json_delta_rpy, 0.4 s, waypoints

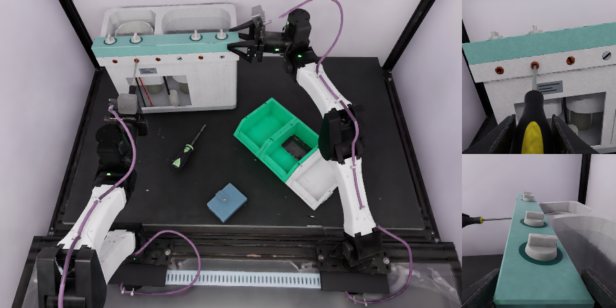R 540 51 311, 4 100 3, 100 -4 -1, 57. L 341 316 274, 100 7 -1, 7 -98 -16, 26. Camera -176 22 955, 47 3 -88, 4 -100 -1

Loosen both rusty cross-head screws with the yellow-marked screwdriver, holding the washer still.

{"right": {"rotation": {"roll": 0.1, "pitch": 0.0, "yaw": 0.0}, "grip": 0.59}, "left": {"position": {"x": -1.4, "y": 2.7, "z": 1.2}, "rotation": {"roll": -58.2, "pitch": -4.0, "yaw": 3.1}, "grip": 0.18}}
